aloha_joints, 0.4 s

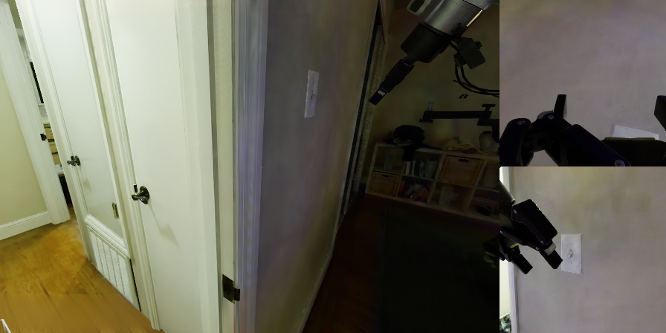R joints -7 -19 -6 -146 -21 162 -1, 545 -119 327, 55 -22 -81, -4 96 -29, 83. Camera 408 535 317, 64 -71 -31, -74 -67 2
[-0.125, -0.328, -0.097, -2.548, -0.366, 2.829, -0.024, 0.99]

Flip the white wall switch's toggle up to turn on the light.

[-0.118, -0.141, -0.088, -2.559, -0.331, 3.289, 0.120, 1.00]
